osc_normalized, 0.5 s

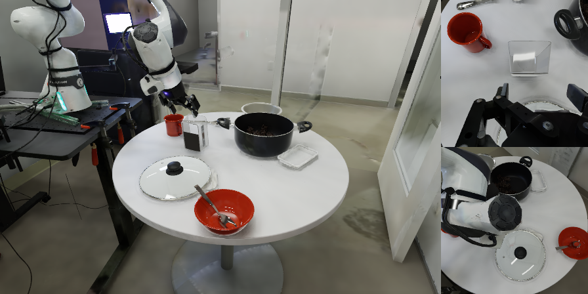R 539 -90 178, 12 46 -88, 97 -24 1, 85. Camera 838 -971 549, -16 86 -48, 98 19 0

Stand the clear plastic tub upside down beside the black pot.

[0.001, 0.015, -0.233, 0.394, -0.093, -0.002, -0.99]
